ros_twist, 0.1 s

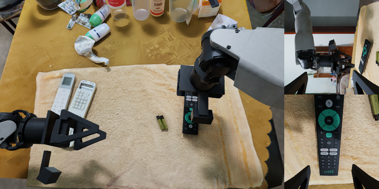R 542 -71 78, 2 0 -100, 7 100 0, 60. L 406 160 170, 1 -100 0, 1 0 -100, 66. Camera 338 41 584, 35 6 -93, 5 -100 -5

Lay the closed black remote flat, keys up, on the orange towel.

right_twist: {linear: {x: 0.030, y: 0.009, z: 0.018}, angular: {x: 0.03, y: -0.06, z: -0.04}}
right_gripper: {position: 0.062}
left_twist: {linear: {x: 0.000, y: 0.000, z: 0.000}, angular: {x: 0.00, y: 0.00, z: 0.00}}
left_gripper: {position: 0.067}
